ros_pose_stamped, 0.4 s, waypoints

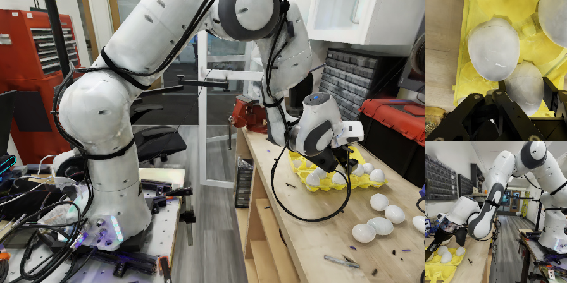R 715 207 52, 56 19 -81, -33 95 0, 44. Camera 207 -469 497, 4 89 -44, 100 -4 2
pose: {position: {x: 0.7147, y: 0.2068, z: 0.0517}, orientation: {x: -0.158, y: 0.937, z: 0.051, w: 0.307}}
gripper: {position: 0.0444}

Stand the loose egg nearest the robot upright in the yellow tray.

pose: {position: {x: 0.7215, y: 0.2076, z: 0.0463}, orientation: {x: -0.157, y: 0.936, z: 0.052, w: 0.312}}
gripper: {position: 0.0299}
